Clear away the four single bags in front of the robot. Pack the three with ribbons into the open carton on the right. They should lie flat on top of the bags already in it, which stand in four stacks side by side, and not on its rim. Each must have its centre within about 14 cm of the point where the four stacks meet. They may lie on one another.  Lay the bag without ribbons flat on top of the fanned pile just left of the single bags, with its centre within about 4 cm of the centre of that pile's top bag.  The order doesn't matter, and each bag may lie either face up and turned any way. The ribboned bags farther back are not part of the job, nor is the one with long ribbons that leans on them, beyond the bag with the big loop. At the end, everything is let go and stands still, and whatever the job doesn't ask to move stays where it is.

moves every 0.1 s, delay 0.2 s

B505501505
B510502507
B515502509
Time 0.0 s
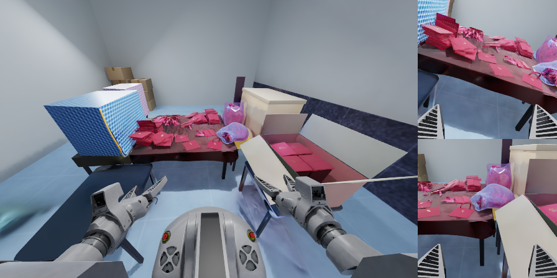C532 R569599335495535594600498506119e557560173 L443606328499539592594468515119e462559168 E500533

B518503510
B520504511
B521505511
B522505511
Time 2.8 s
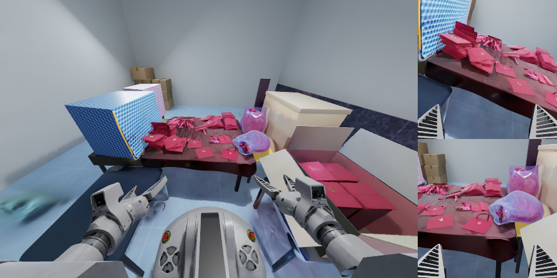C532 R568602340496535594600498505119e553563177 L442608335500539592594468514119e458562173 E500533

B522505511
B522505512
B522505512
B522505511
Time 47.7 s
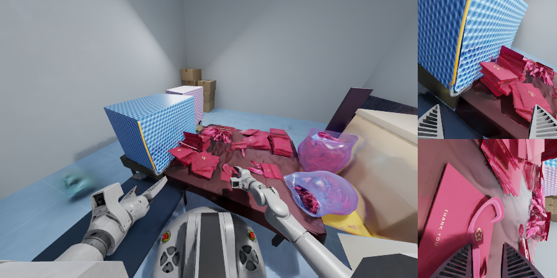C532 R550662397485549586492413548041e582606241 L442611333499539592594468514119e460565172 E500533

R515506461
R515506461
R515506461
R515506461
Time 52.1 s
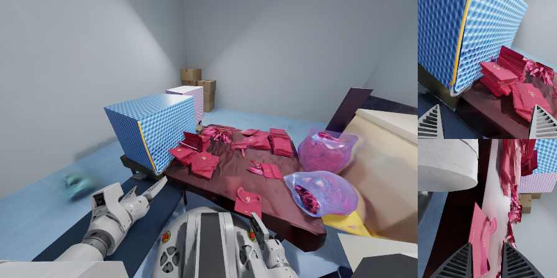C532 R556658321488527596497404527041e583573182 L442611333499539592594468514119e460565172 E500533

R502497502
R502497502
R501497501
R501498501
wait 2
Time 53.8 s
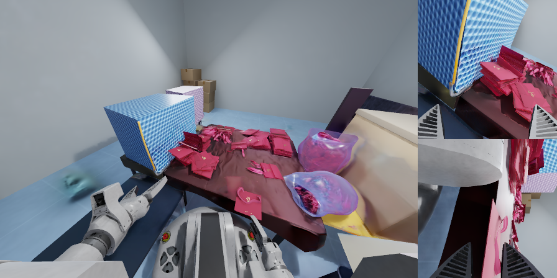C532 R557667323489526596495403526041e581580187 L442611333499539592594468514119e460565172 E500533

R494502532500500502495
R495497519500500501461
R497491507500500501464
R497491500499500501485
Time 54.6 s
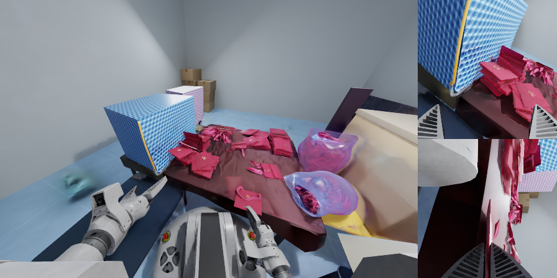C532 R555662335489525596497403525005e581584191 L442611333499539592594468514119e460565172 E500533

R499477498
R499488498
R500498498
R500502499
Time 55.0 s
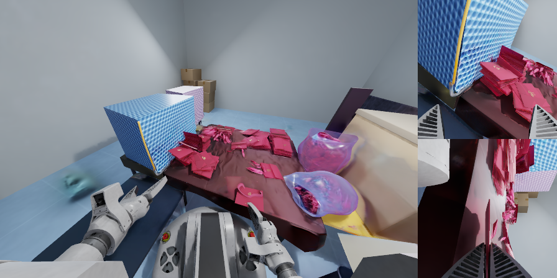C532 R555654335489525596497403525004e583580187 L442611333499539592594468514119e460565172 E500533

R500501499
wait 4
R524487490500508500496
R547474480500517500496
R556470472500521501496
R557469471500521501496
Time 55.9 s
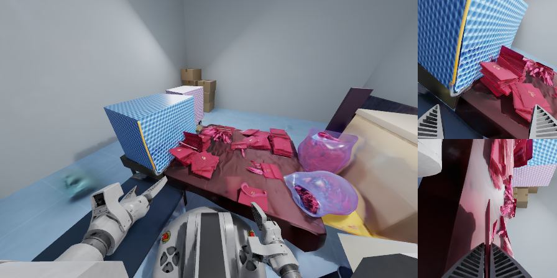C532 R562650333496525597498403525004e582576185 L442611333499539592594468514119e460565172 E500533

R558470472500521501496
R558470472500521501496
R557470470500521500496
R557470468500521500496
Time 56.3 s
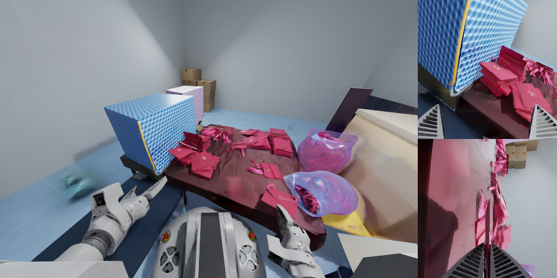C532 R585637324524525594505403524004e573565175 L442611333499539592594468514119e460565172 E500533

R554471463500522500496
R551472459500523501496
R546472454501523500496
R544471451501523499496
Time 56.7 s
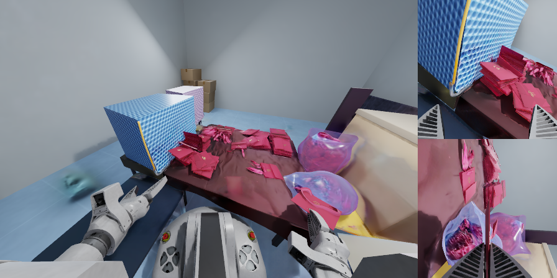C532 R608624311551524583512403521004e563557171 L442611333499539592594468514119e460565172 E500533

R542474447500523499496
R541476445500523500496
R537483440501524500496
R533488436501526500496
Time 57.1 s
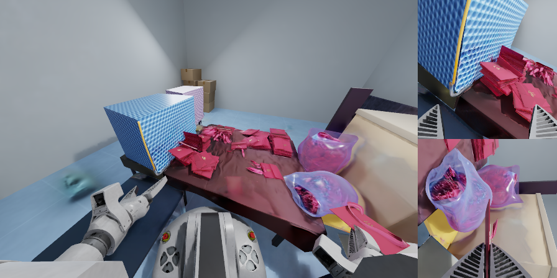C532 R626613292575523562517403515004e550550170 L442611333499539592594468514119e460565172 E500533

R531494435500526500496e476505511
R531494435500526500496e481512512
R533496440500520501496
R536498442501515502496
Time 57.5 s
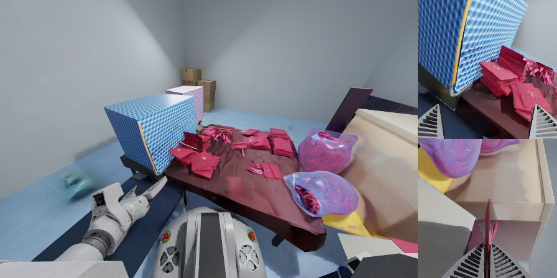C532 R641608267592522532521403508004e539548173 L442611333499539592594468514119e460565172 E500533

R539498444500511501496
R540499446500508501496e505486494
R541502448500507502496e511488492
R542502451500505501496
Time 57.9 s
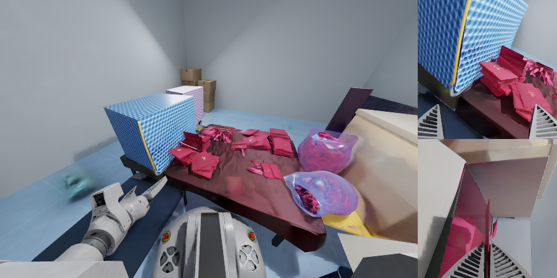C532 R658608244596524512524403503004e535547175 L442611333499539592594468514119e460565172 E500533

R542510452500504502496
R542515451500504502496e519502493
R543518453501504502496e528504490
R545517456500503501496
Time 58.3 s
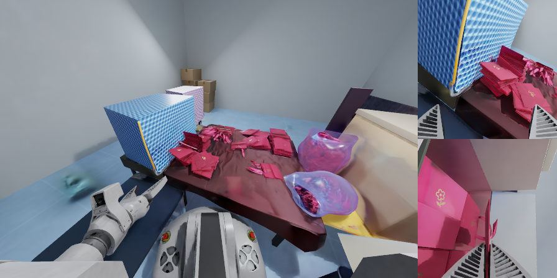C532 R677609223597526504526403502004e539545173 L442611333499539592594468514119e460565172 E500533

R535521471
R523527486
R516528498e524513498
R514528502e525512498
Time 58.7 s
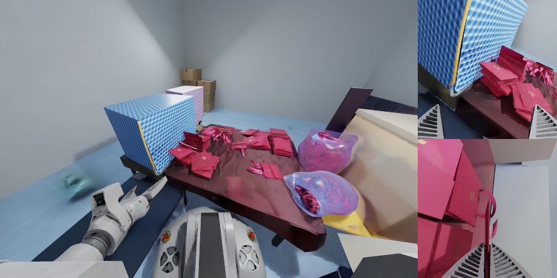C532 R693616207596527500527404502004e549549170 L442611333499539592594468514119e460565172 E500533

R508516505
R502507504
R499503503
R499503502
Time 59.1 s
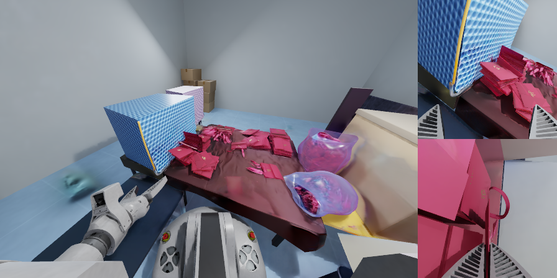C532 R698623207596527500527404501004e556553170 L442611333499539592594468514119e460565172 E500533

R499503502
R498503501
R499502501
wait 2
R500501500500501501520
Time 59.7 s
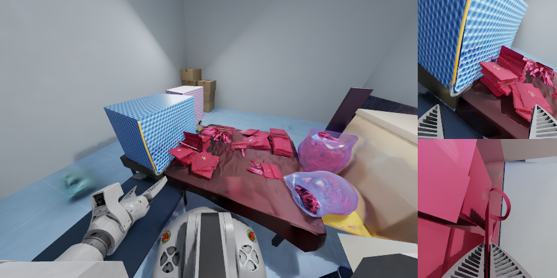C532 R698624207596527501527404501004e556553170 L442611333499539592594468514119e460565172 E500533

R500501500500501501520
R500500500500500500515
hold
hold
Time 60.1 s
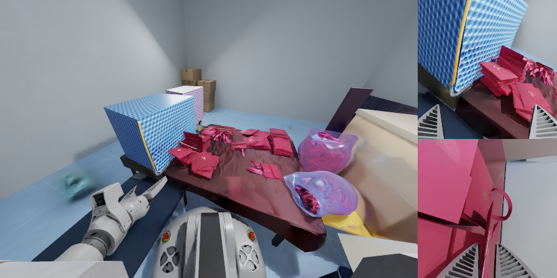C532 R698624207596528500528404500021e556553170 L442611333499539592594468514119e460565172 E500533

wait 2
R489496500
R477493500
R472491498
R472490497e488476496
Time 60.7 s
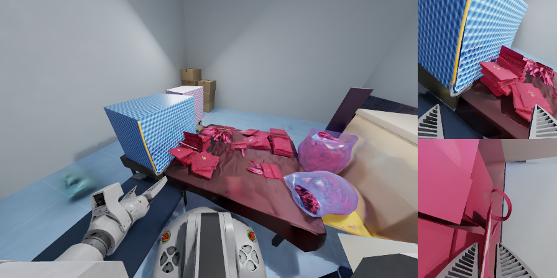C532 R695624208596528501528404500022e554552170 L442611333499539592594468514119e460565172 E500533

R484493497e497483496
R496497497
hold
hold
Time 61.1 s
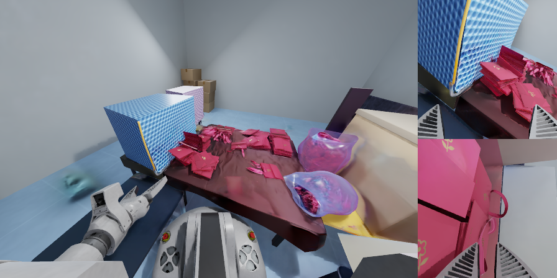C532 R686621207596527501527404500022e550545169 L442611333499539592594468514119e460565172 E500533

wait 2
R490495526500498501500
R481488552500496501500
R479482565500494501507
R479483566500494501507
R480483567500493501506
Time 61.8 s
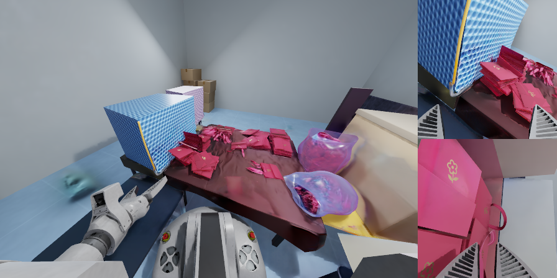C532 R681618220596529503529404501024e552546169 L442611333499539592594468514119e460565172 E500533

R480483568501493501500
R479484569501493500505
R479485570501493500500
R480491572501487501505
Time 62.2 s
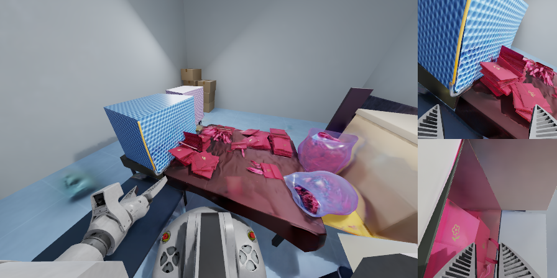C532 R671612245594531511531405505030e561552169 L442611333499539592594468514119e460565172 E500533

R474498579500481502500e502518508
R471501587499475502500e512508503
R472504584500474502500
R475505573500477501505
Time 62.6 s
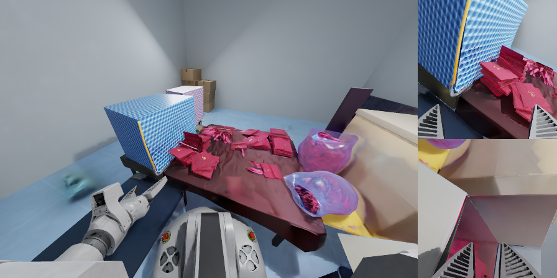C532 R662610270590532529530405510035e565561173 L442611333499539592594468514119e460565172 E500533

R477505568499478501505
R472508568499477501505e518506505
R467509567499477501500e517509507
R464512561499480501500
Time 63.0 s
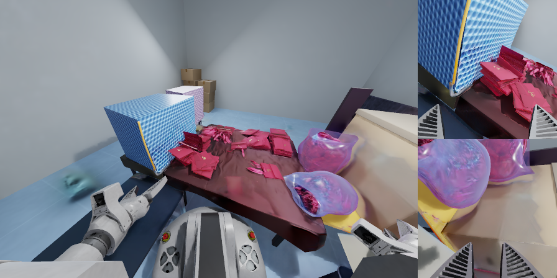C532 R651612299576534556527406521039e576562174 L442611333499539592594468514119e460565172 E500533

R460514559498481501500
R456516557498481501500
R454515556499481501500
R454516555498481501500
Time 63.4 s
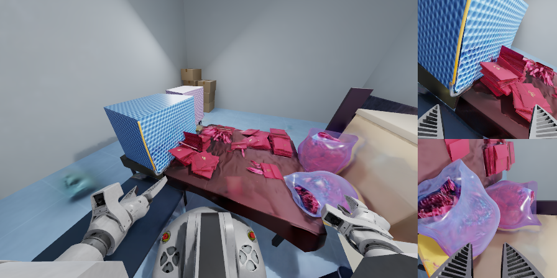C532 R636618322557537573522407530041e584567179 L442611333499539592594468514119e460565172 E500533

R453518555498481501500
R456517557498481501500
R459517558498481501500
R473516564499485500500
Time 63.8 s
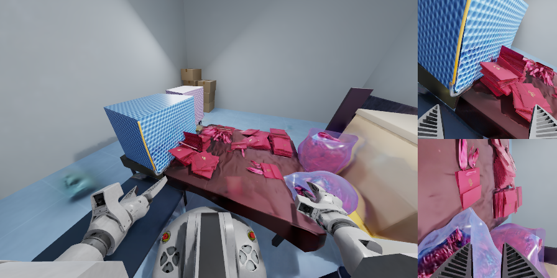C532 R617626342535541584515409538041e595574189 L442611333499539592594468514119e460565172 E500533

R485517568499490500500
R500515570499495500500
R511512572
R517510572500500500500
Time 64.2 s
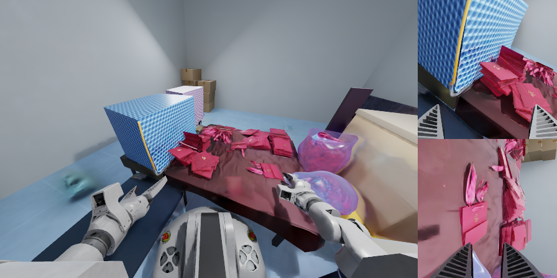C532 R607636366519545587510411544041e604585208 L442611333499539592594468514119e460565172 E500533

R518510572499500500500
R519510572
R519510572500500500500
R516512561
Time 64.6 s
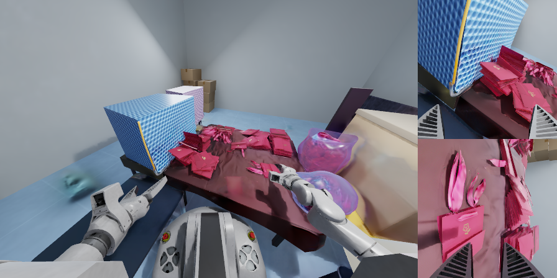C532 R612645392518548586509412547041e604595234 L442611333499539592594468514119e460565172 E500533

R513514551500500501500
R508522536
R505523527499500500500
R501515514
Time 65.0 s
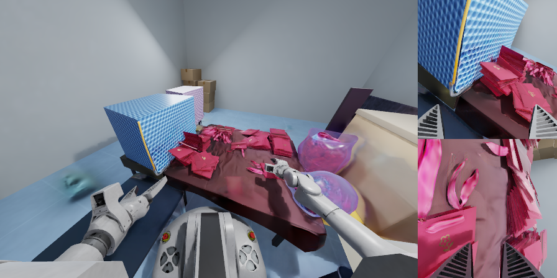C532 R617654413518550585510413549041e600599255 L442611333499539592594468514119e460565172 E500533

R500500508
R499497504
R498499502
R498499501
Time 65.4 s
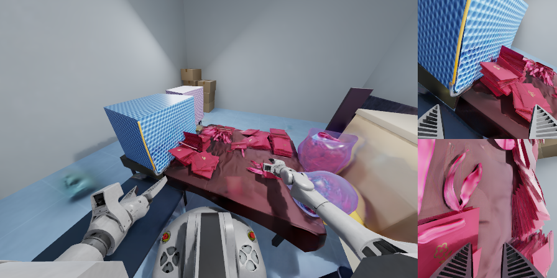C532 R619659418519551584510414550041e597599262 L442611333499539592594468514119e460565172 E500533

R498499501
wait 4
R501504503501494500500
R503508505501488500500
R505508501500493500500
